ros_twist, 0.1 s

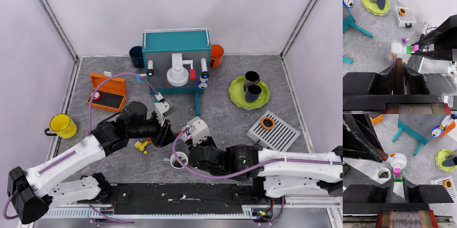R 133 -56 205, 74 38 -56, 53 -84 14, 26. L 164 24 216, 26 -84 -47, -84 -44 32, 22. Camera -162 11 952, 49 3 -87, 1 -100 -2

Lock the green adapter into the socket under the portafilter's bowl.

right_twist: {linear: {x: 0.000, y: 0.003, z: 0.002}, angular: {x: 0.00, y: 0.00, z: 0.00}}
right_gripper: {position: 0.000}
left_twist: {linear: {x: 0.000, y: 0.000, z: 0.000}, angular: {x: 0.00, y: 0.00, z: 0.00}}
left_gripper: {position: 0.000}
